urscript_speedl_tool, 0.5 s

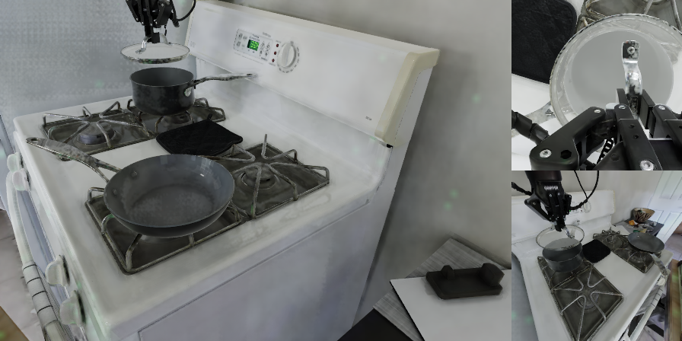R -245 189 901, 1 100 0, -85 0 53, 16. Camera 412, 2 53 85, 100 -5 0

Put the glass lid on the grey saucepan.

speedl(in_tool([0.000, 0.000, 0.000, 0.00, 0.00, 0.00]), a=5)
rq_move(254)
